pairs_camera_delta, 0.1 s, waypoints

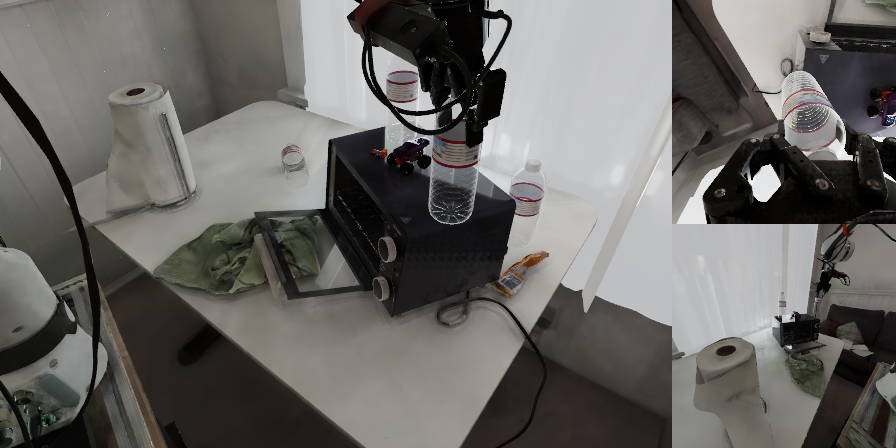R 159 -123 560, 22 72 66, -40 -55 73, 60. Camera 634, -6 -78 -62

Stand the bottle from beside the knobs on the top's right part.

position x=-33 y=-27 z=+32 rotation rx=-0.4 ry=-0.1 rz=+1.9 grip=-38
